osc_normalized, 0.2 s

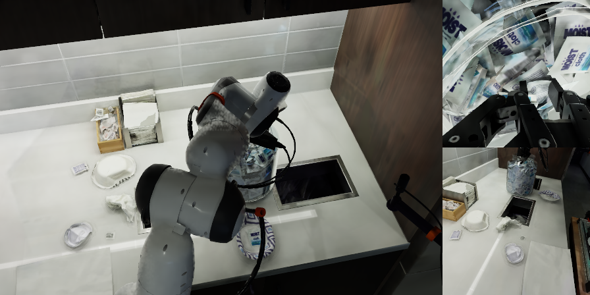R 606 -284 204, 30 21 -93, 27 92 29, 30. Camera -359 -95 1322, 63 -8 -77, -13 -99 0

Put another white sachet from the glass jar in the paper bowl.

[-0.051, -0.018, 0.096, -0.097, 0.056, 0.029, 0.99]
